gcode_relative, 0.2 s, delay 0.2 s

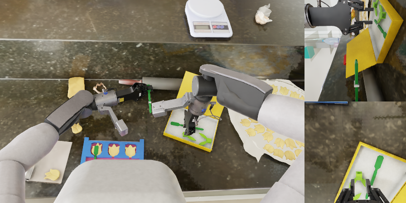R 414 -213 51, 0 0 -100, 100 -4 0, 22. L 572 -87 86, 31 -95 0, -1 0 -100, 2. Camera -7 11 846, 56 -11 -82, -6 -99 9

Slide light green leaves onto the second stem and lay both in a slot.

T1 G91 G1 X0.5 Y0.7 Z-14.1 A0.0 B-0.1 C-2.0 S22.8
T2 G91 G1 X0.0 Y0.0 Z0.0 A0.0 B0.0 C0.0 S0.0
